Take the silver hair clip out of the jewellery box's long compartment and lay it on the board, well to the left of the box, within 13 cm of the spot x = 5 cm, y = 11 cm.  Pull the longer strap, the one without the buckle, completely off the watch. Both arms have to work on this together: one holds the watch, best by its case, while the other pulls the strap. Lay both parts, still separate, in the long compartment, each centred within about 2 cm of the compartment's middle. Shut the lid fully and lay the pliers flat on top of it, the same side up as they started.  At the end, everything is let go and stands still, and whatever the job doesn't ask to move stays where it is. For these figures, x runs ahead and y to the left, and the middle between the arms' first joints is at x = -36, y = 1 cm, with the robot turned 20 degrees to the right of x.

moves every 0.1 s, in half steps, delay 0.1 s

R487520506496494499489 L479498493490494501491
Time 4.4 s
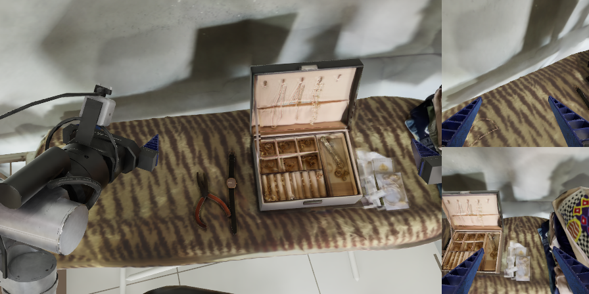C565 R585633317488559580599502513104e599634218 L457663336526557578595501468104e427659233

R473538509489488495489 L458496485482490502491
R462552515487484496475 L450488486480488503482e448480547
R460556515485482494480 L450490484480486503486e438474548
R462554515485484494489e506488515 L452492486482488504492
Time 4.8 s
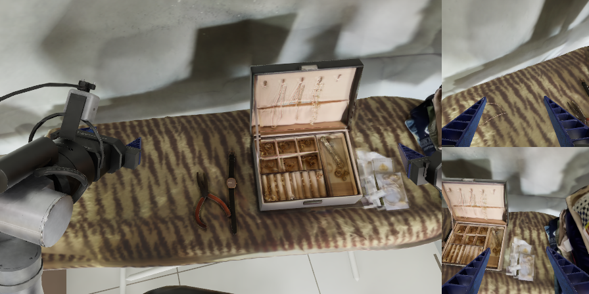C565 R579641319483565574598501522080e598634220 L449663333520567571597498475086e422657240

R462554515487484494480e506486519 L454492486482490502486
R462558515487482494481 L452492486480488503487e453468542
R462556515485482496489 L454492488480488503493e408446538
R462554517485484496479 L452494486480490505486
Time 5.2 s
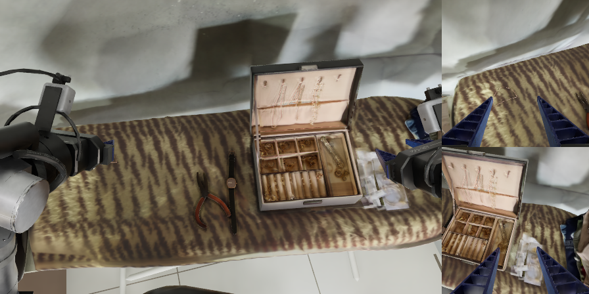C565 R572653321477573565594499534056e598632225 L439661329513577562599496484069e412651248

R460556515485482494480 L447496483479488507487
R461554513487482494490 L454496484480488505493e418424521
R461554513487484494480 L454496486480490505486
R463552513487486496481 L456496487482490504487
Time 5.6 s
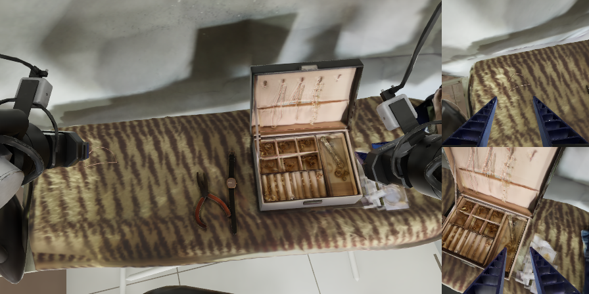C565 R564664324473579555589499546032e596632232 L430660326506586551600497493054e393636253

R467544512487486496489 L460496489484490502493e459446509
R477534511490490497500 L470498490486492502500e466452504
R489518505496496499500 L473498491488492504486
R498506500 L477498493490494501487
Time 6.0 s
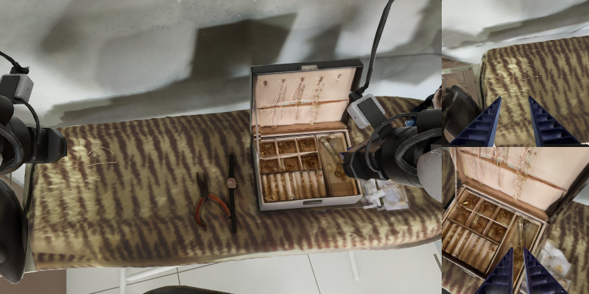C565 R558671327471584546585500553017e592632238 L422660323502591541600498500041e385626255

L479498493492494501493e476462499
L479496495492494501500e471454498
L483500494492498503500
L487500496494498501500
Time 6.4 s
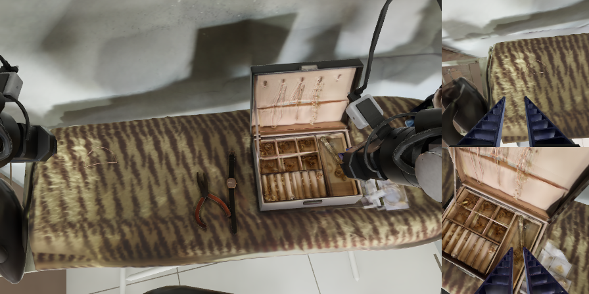C565 R558672327471584546585500553017e592633238 L418659322499594535600499504031e382619255

L489498495496498501500e481464496
L488498498496496501500e477454495
Re506492501 L485502496494496501500
Re508492501 L492502497
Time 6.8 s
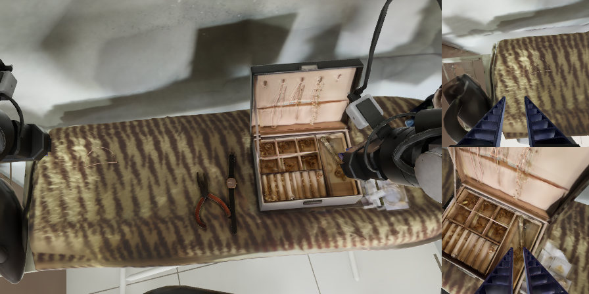C565 R558672327471584546585500553017e592632238 L416659321498595532600500506031e379613255

Le490476497
Le492476497
hold
hold
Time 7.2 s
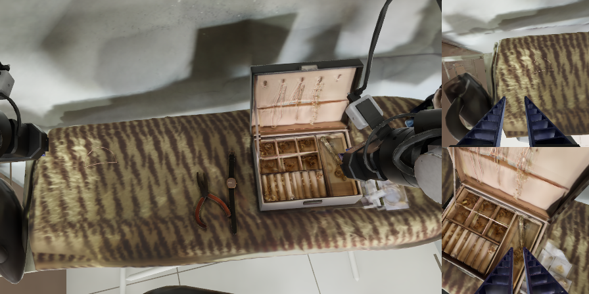C565 R558672327471584546585500553017e593632238 L415659321498595531600500506031e378610255

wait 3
R496516513
R491530523
R489540526
R489540528
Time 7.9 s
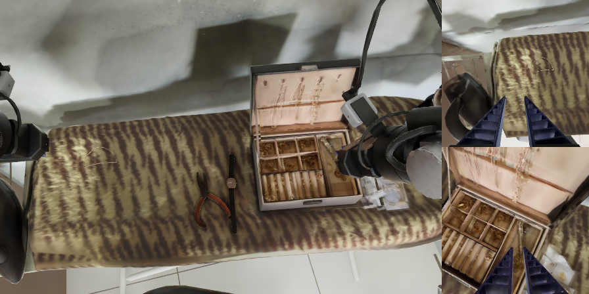C565 R557676330471584546585500553017e591632239 L415659321498595531600500506031e378610255

R494534519
R497526510
R499524510
R499524508
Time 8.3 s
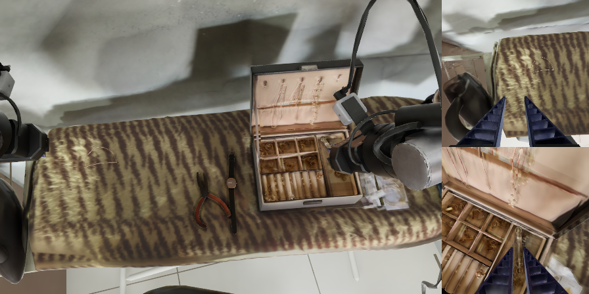C565 R555682333471584546585500553017e589634241 L415659321498595531600500506031e377610255

R501516504498502500483
R500508500498502500483
R500502500500500500492
R500502500500500500492
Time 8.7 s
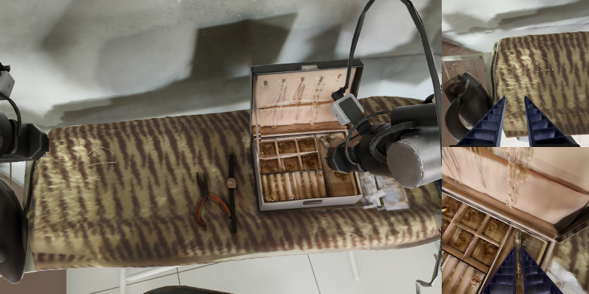C565 R555684334471584546585500552009e588634242 L415659321498595531600500506031e377610255

R500502500500500500492
R501482492
R502462484
R503444479
R505440477
R504462487
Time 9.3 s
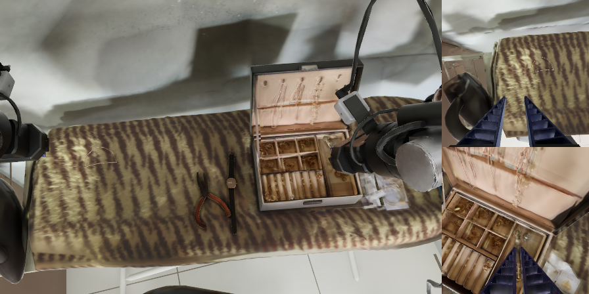C565 R555676331471584546585501553009e590633241 L415659321498595531600500506031e377610255

R502486498
hold
hold
R477496493502498498492
R452494488503494496492
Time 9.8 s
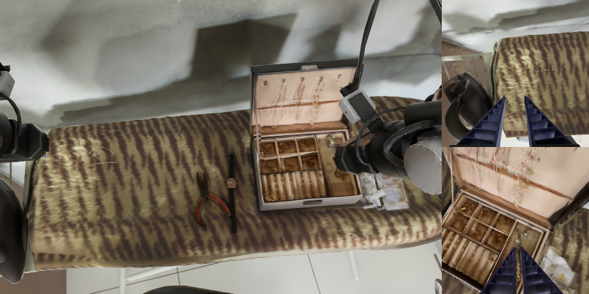C565 R555673330472584547585500552009e591632241 L415659321498595531600500506031e377610255

R431494485505490493492
R429494483507490493492
R425492483507488493492
R456496487503492496492
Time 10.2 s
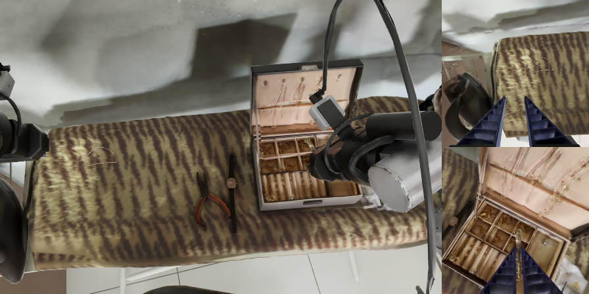C565 R542671327473583548582494557009e588634242 L415659321498595531600500506031e377610255

R454496490504494498492
R444496487505494495492
R423496482505488493492
R454496488503492496492
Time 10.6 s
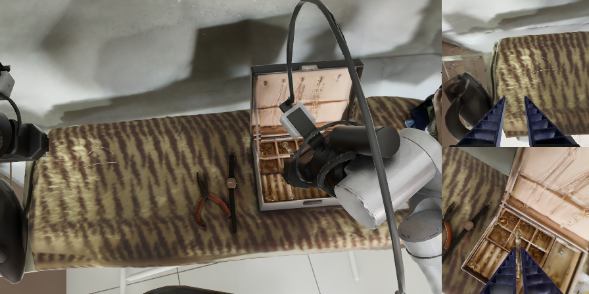C565 R531671325473582550579489560009e584636244 L415659321498595531600500506031e377610255

R454498488503494496492e494494513
R444502485505494493492e486494518
R427502481507488493492
R454500488504492498492
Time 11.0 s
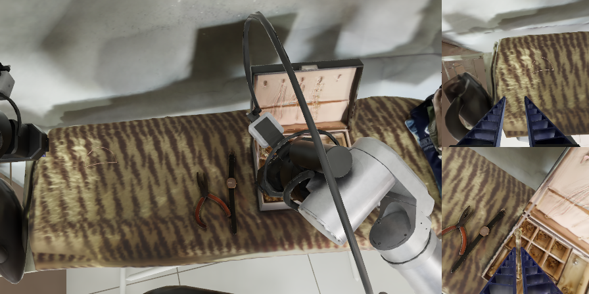C565 R520670322474582551576484564009e580636248 L415659321498595531600500506031e377610255

R454504488500494500492
R442506485498494502492
R427510479497492504492e470500520
R460506489e488492516
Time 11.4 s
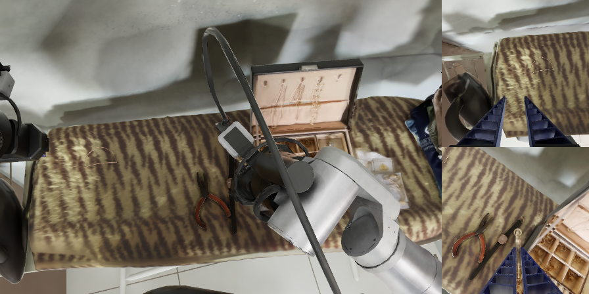C565 R509671319471581550573485567009e574637251 L415659321498595531600500506031e377610255

R458508489500494500492
R442514485498494502492
R427516479497492504492
R458510489
